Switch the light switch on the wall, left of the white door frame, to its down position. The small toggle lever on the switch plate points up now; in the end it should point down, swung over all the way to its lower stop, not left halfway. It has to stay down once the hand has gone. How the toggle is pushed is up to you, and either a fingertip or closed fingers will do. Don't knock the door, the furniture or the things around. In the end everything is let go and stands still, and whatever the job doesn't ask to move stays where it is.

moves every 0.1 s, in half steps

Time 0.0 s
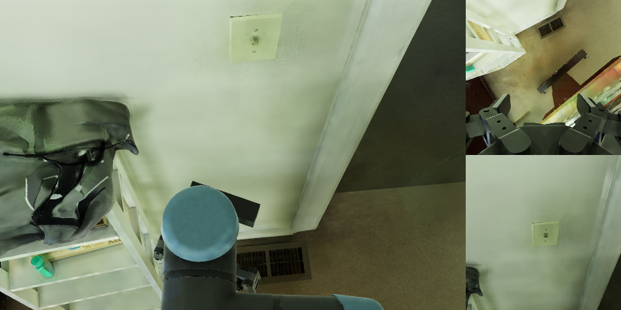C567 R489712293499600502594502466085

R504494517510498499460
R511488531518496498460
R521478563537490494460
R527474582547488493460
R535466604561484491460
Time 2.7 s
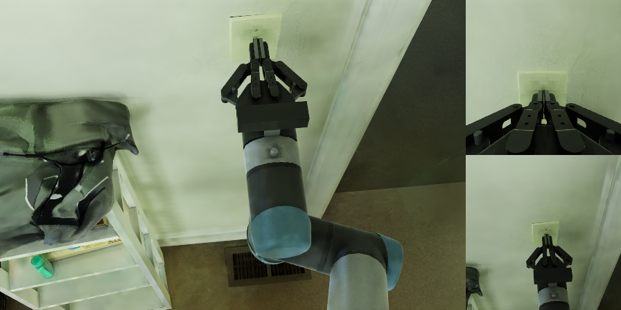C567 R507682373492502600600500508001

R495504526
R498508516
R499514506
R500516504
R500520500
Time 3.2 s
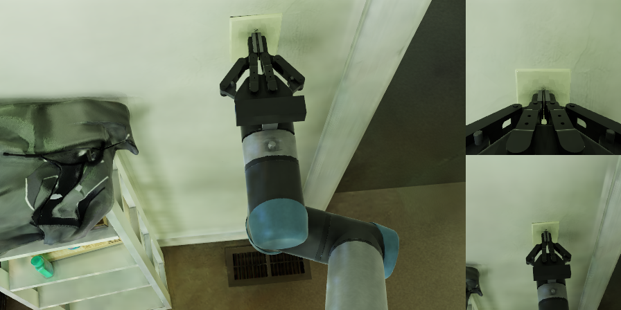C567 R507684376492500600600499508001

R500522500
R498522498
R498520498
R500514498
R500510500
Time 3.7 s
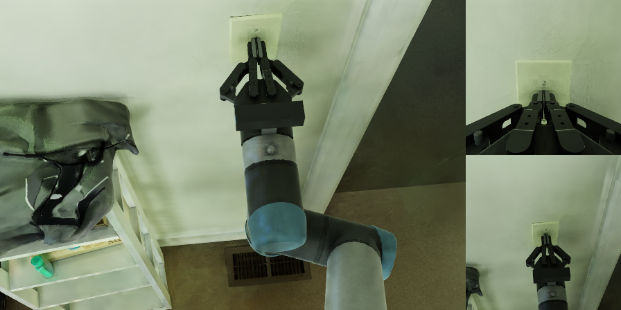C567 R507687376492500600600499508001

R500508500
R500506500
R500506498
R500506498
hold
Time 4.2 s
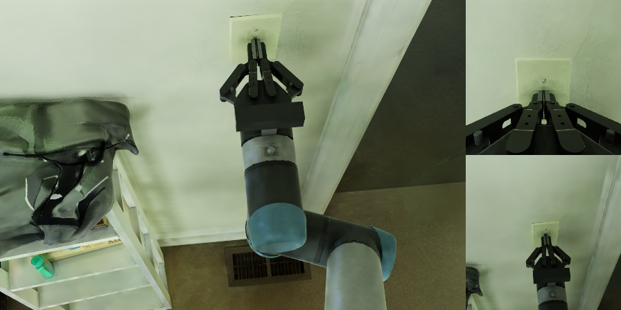C567 R507687376492500600600500508001

hold
R501500492500500502540
R502500482500500500540
R504498462500500500540
R504496446500500500540
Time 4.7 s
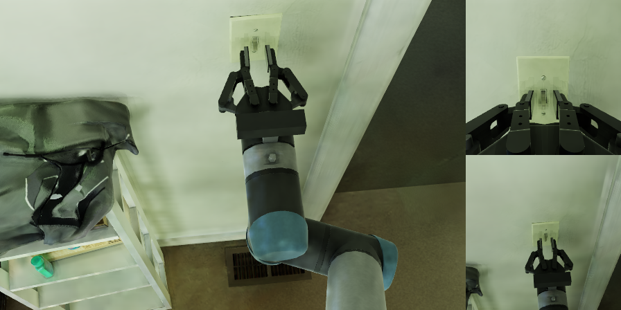C567 R507688371492501600600500508031

R506494432502500500540
R506492428502500500540
R505494438502500500535
R504494448500500500522
R502496468500500500510
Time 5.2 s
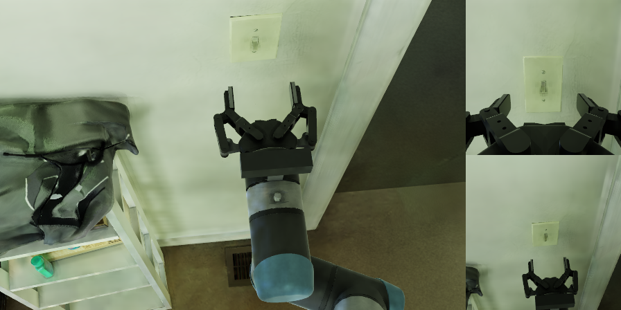C567 R509687358492500600600500508084

R502496478
R501496492
R500498496
hold
hold
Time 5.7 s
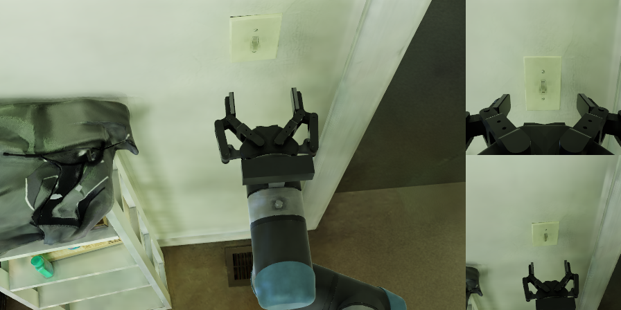C567 R509687356492500600600501508084

hold
hold
hold
hold
hold
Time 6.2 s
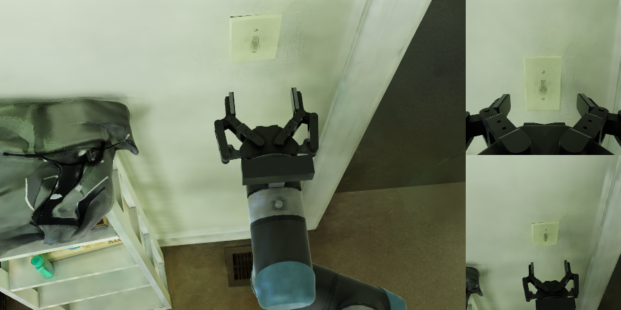C567 R509687356492500600600501508084

hold
hold
hold
hold
hold
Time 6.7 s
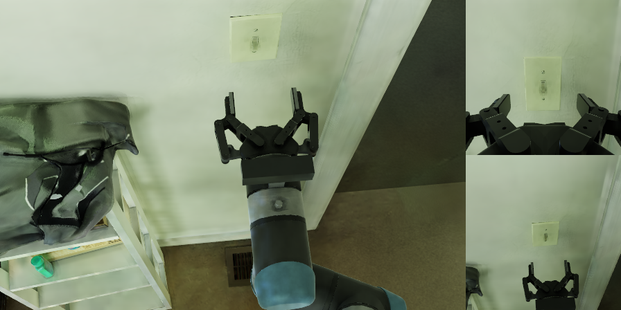C567 R509687356492500600600500508084

done
